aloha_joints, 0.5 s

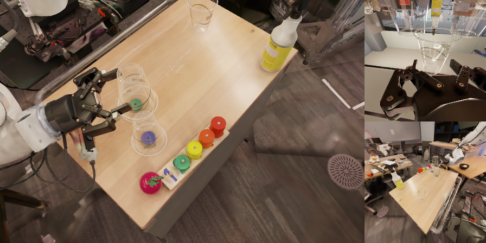R joints -34 48 -4 -100 92 69 -146, 616 -124 177, 47 84 26, -87 49 1, 87. Camera 897 -267 601, -30 34 -89, 74 67 1
[-0.599, 0.837, -0.074, -1.742, 1.614, 1.211, -2.557, 1.00]

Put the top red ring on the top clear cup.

[-0.534, 0.559, -0.153, -1.765, 1.460, 1.405, -2.191, 1.00]
